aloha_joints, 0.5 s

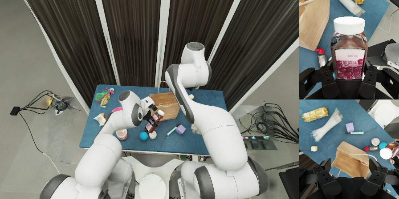R joints -7 -25 19 -117 6 94 104, 415 -121 468, 2 -2 -100, -67 74 -3, 75. L joints -10 -41 -14 -161 -43 124 11, 299 30 283, 1 -47 -88, -80 -54 27, 53. Camera -133 36 1229, 53 3 -85, 7 -100 1
[-0.167, -0.720, -0.243, -2.806, -0.750, 2.158, 0.184, 0.62, -0.114, -0.430, 0.340, -2.036, 0.112, 1.648, 1.810, 0.89]

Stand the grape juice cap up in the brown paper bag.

[-0.203, -0.632, -0.043, -2.704, -0.907, 2.199, 0.537, 0.15, -0.148, -0.164, 0.483, -1.699, 0.077, 1.549, 2.257, 0.89]
